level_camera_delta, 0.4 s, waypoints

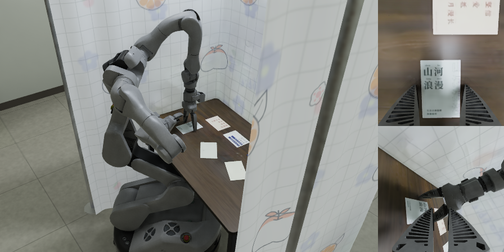R -55 1092 1684, 46 24 85, 49 -87 -2, 35. L 6 1212 1786, -1 100 -1, 52 -1 -86, 104. Camera 1227, 0 56 83, 100 0 0

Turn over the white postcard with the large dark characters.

R500500500500501501499 L500501499500500500494
